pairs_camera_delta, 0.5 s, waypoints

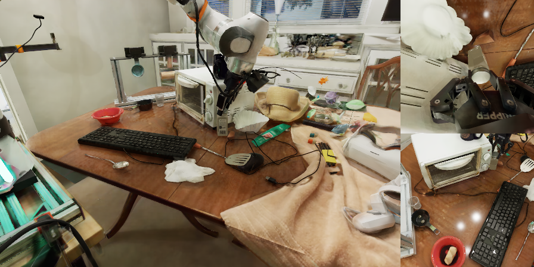R 90 -89 849, -26 77 58, -54 39 -75, 45. Camera 417, -3 -89 -46

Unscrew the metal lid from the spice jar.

position x=+9 y=-1 z=+6 rotation rx=+1.1 ry=-1.9 rz=+0.2 grip=+19
